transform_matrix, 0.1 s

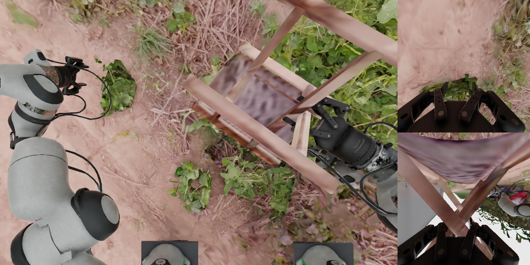R 552 -62 531, 57 82 -6, -82 57 -2, 53. L 745 627 156, 30 -20 -93, 88 -32 35, 70. Camera 487 145 1055, 3 3 -100, -1 -100 -3
right matrix: -0.016 -0.819 0.574 0.552 -0.064 0.573 0.817 -0.062 -0.998 -0.024 -0.061 0.531; gripper: 0.053
left matrix: 0.364 0.881 0.301 0.745 0.928 -0.316 -0.197 0.627 -0.079 0.351 -0.933 0.156; gripper: 0.070

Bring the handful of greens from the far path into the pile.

right matrix: -0.005 -0.818 0.575 0.561 -0.027 0.574 0.818 -0.064 -1.000 -0.012 -0.025 0.560; gripper: 0.013
